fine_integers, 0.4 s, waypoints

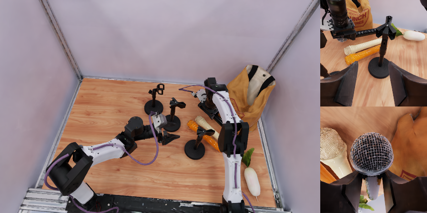R 493 -275 65, 19 -11 -98, 68 -70 21, 36. L 302 -53 215, 30 -95 -2, -95 -31 3, 56. Camera -102 1 1002, 56 2 -83, 8 -100 2
49313,-27468,6472,27364,11277,1965,3613,30189,-5298,21461,14579,-10357,14047,5618

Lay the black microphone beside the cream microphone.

49232,-27459,3303,27420,11244,1872,1742,30189,-5298,21461,14579,-10357,14047,5630
